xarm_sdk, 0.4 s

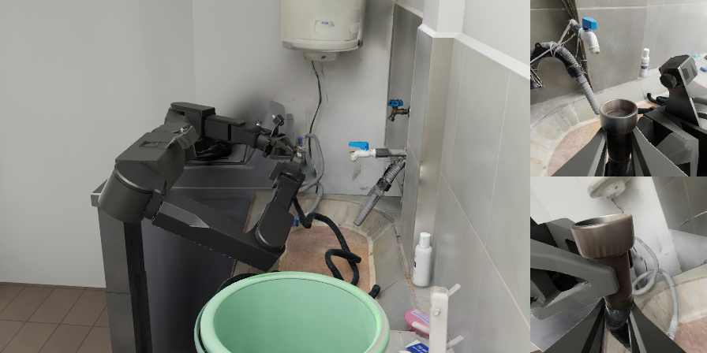R 456 357 210, -2 100 4, 90 3 -44, 21. L 473 348 255, 87 -42 -25, -43 -90 0, 21. Base. Camera 599 -1441 834, -12 93 -34, 99 12 0
right.set_servo_cartesian([455.7, 356.5, 210.4, -84.3, -63.6, -4.2])
right.set_gripper_position(179)
left.set_servo_cartesian([472.8, 348.1, 255.4, -179.8, -75.3, -25.9])
left.set_gripper_position(178)
base.move(0.0, 0.0, 0.0)

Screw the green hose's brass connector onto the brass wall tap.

right.set_servo_cartesian([456.7, 356.3, 209.8, -84.6, -63.6, -4.2])
right.set_gripper_position(308)
left.set_servo_cartesian([473.7, 347.8, 254.8, -179.8, -75.3, -25.9])
left.set_gripper_position(0)
